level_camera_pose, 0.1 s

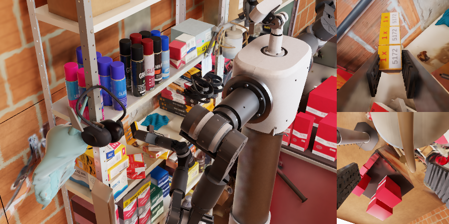R 385 876 1986, 2 100 -1, -8 1 100, 80. L -133 1219 1595, -65 30 70, 70 59 40, 23. Camera 1360, 0 57 82, 100 0 0
R596719746502600499492501600080 L467805649435530570570559540023

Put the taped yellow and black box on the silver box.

L471807646443520579559577523005
